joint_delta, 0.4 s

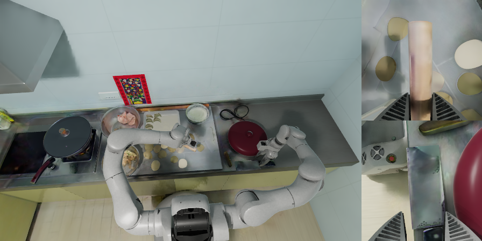R joints 86 -79 -165 -76 24 10 72, 374 -515 85, -10 21 -97, 99 -8 -12, 57. L joints -59 24 112 -116 -26 55 -50, 504 4 158, 28 -2 -96, -82 52 -25, 30. Camera -85 24 1330, 55 -2 -83, -6 -100 -2

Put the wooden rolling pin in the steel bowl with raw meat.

R543491482448489445508501 L472586531471522462504470
